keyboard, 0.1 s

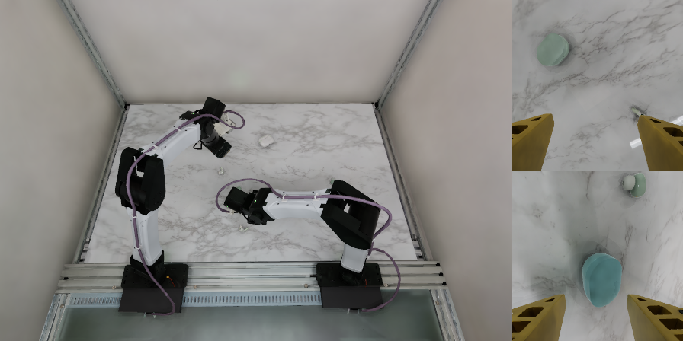R 20 905 394, 5 87 50, 12 -50 86, 55. L -148 841 614, 3 92 40, 75 24 -62, 75. Camera 951, 0 86 51, 100 -1 0

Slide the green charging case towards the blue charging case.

L> a7 f7 w7 i1 q1 l1
